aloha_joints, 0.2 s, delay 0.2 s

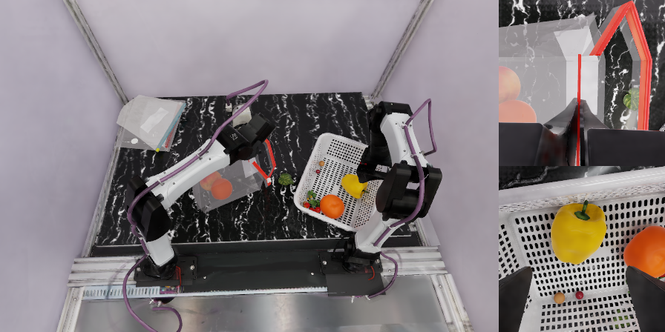R joints -11 99 89 -93 19 114, 267 -380 153, -26 -28 -92, -83 55 7, 88. L joints -50 100 98 -55 -34 -52, 327 31 217, 71 2 -71, 15 -98 13, 1. Camera -176 37 954, 51 -2 -86, -3 -100 0
[-0.874, 1.751, 1.705, -0.964, -0.585, -0.899, 0.02, -0.184, 1.735, 1.561, -1.621, 0.331, 1.995, 1.00]

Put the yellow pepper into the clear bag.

[-0.874, 1.751, 1.705, -0.963, -0.585, -0.899, 0.00, -0.188, 1.723, 1.555, -1.634, 0.386, 2.007, 1.00]
